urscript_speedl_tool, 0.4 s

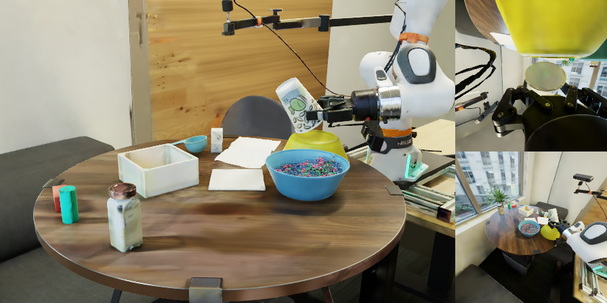R 189 302 1187, -99 12 8, -7 3 -100, 82. Camera 431, 0 32 95, 100 0 0

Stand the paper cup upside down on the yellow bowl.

speedl(in_tool([0.031, -0.001, -0.028, -0.01, 0.01, 0.01]), a=5)
rq_move(18)
